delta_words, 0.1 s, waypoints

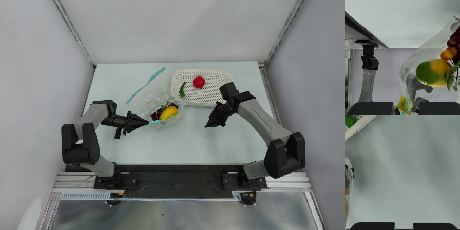R 134 808 403, -43 89 14, 75 44 -49, 0. L -144 760 401, 92 38 -4, 4 2 100, 4. Camera 955, -3 87 50, 100 3 0

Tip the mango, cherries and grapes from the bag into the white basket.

R away 1 tipaway 1 L down 1 tipaway 0 close 4
